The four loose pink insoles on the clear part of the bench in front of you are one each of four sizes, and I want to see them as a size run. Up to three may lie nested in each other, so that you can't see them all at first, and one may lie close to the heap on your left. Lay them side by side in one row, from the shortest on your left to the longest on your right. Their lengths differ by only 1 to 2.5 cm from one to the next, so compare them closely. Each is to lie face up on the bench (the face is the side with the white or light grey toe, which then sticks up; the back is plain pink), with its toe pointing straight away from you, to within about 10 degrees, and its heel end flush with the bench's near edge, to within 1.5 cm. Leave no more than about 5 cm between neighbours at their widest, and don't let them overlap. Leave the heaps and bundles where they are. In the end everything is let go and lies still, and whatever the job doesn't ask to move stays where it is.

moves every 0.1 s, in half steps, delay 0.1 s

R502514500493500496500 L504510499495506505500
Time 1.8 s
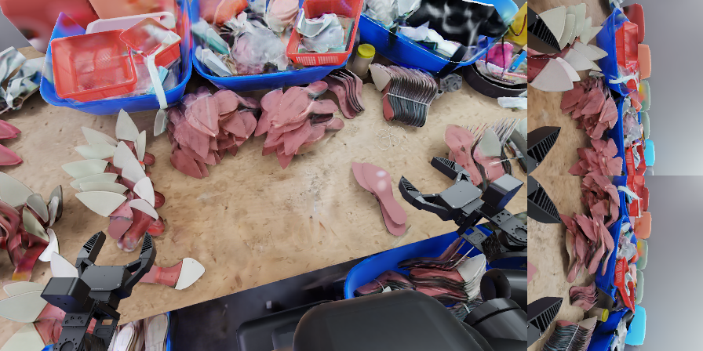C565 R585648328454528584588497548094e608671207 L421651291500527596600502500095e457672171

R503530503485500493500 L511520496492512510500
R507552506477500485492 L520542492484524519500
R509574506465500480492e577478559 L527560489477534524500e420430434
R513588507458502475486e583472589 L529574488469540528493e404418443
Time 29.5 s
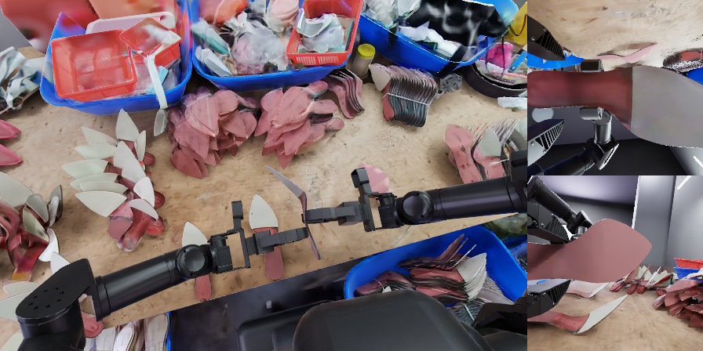C565 R522679303400498490496599514053e629609289 L529681293597501522504401487081e409632239

L507502497498500498461
L500504498500500500466
L500504498500500500483
L502502498500500500487
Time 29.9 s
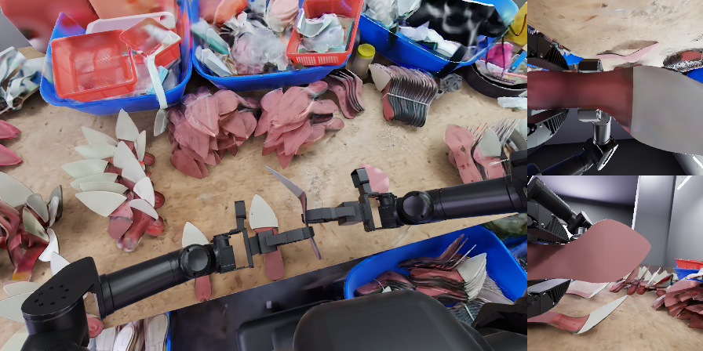C565 R522679303401497490496599514053e629609289 L530681293597501523504401488055e410633240

L502502498500500500487
L502502498500500500487
hold
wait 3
R500500500500500500522
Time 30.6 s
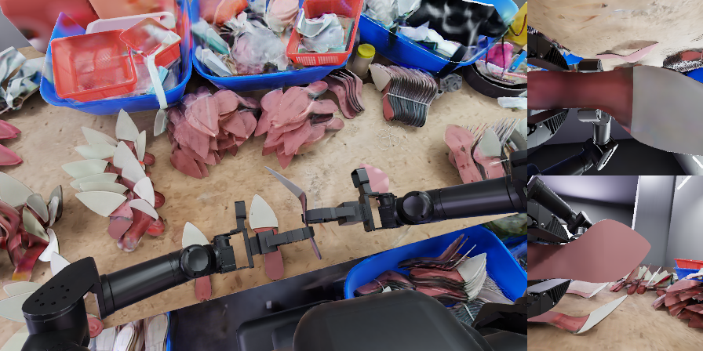C565 R522679303401498490496599514053e629609289 L530681293597501523504401488055e410633240

R500500500500500500522
R500498500500500500519
R500498500500500500508
hold
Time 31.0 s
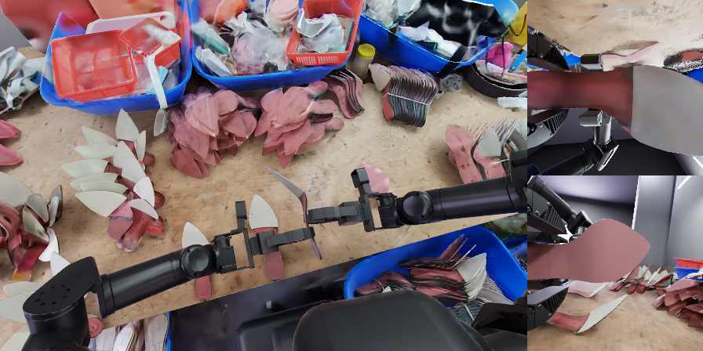C565 R522679303400498490497599514073e629609289 L531681293597501522504401488055e410633241

hold
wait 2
R518500502
R538502504500500498500
R567512512506500481500 L500504500496498507490
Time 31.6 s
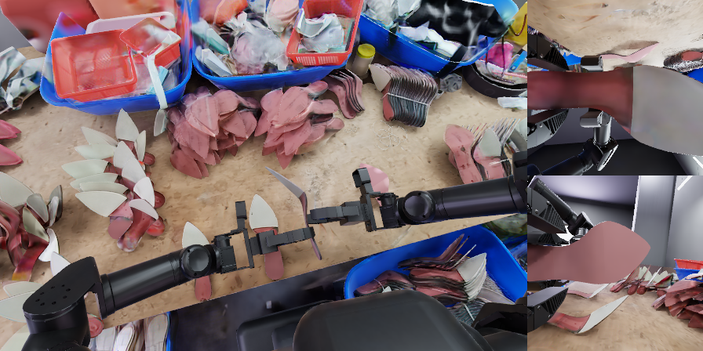C565 R524679303401498490496599514074e631608288 L531681293597501522504401488055e410633240

R586516520513500468500 L500510500495498515490
R587514531519500457500 L500516498490496529490
R584516530521500449500 L502524498486494538490
R581512534521498449500 L503522497485494544490
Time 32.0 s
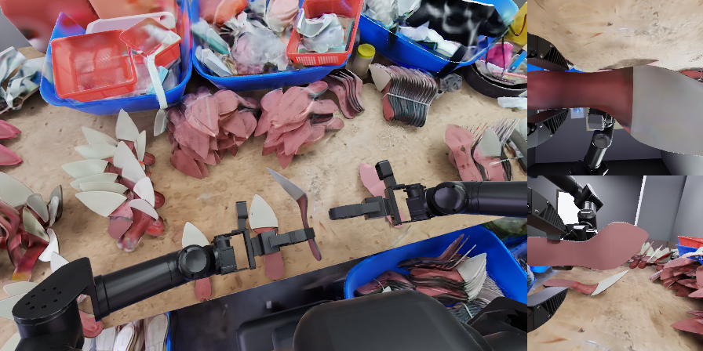C565 R541684306404526490523595523074e641602277 L530686293595519525521402495055e408630240

R581512534521498449500 L503526497483494550490
R581512534523498450500e538506437 L505524497483494550490
R579512531523498450500e532520444 L509524496481494549490
R578512535523498450500 L509522496481494549490
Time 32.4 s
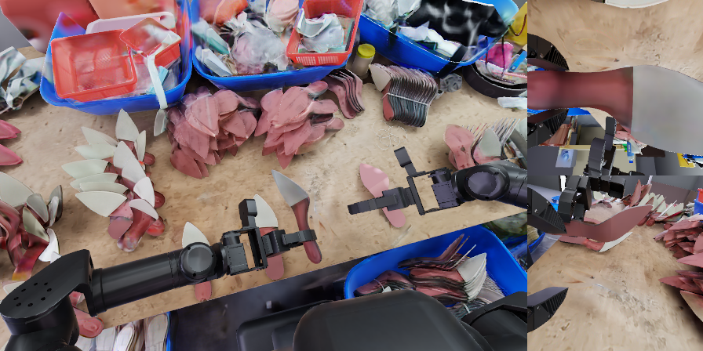C565 R559689312422562495556574536074e649599265 L530694292580556524555417511055e409625244

R578510535523498448500 L507522497483494550490
R579514531523498448500 L506524499483494552490
R578514529521496449500 L508526500483494552490
R578514527521498451500 L508524500483494550490
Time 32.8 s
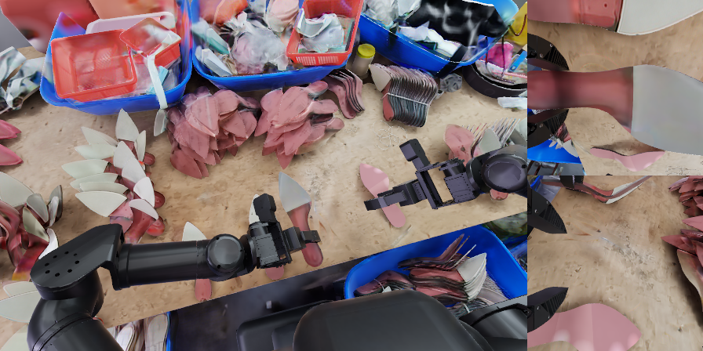C565 R576692319451587507579540546074e651601260 L530701290551585516581447525055e420623257

R576516526519498451500 L505526503483492550490
R561514519515498460500e491474514 L505526505483492550490
R554512516513498466500 L505526505484494548490e603524546
R537512508507498475500 L505536507488494536490e581538523
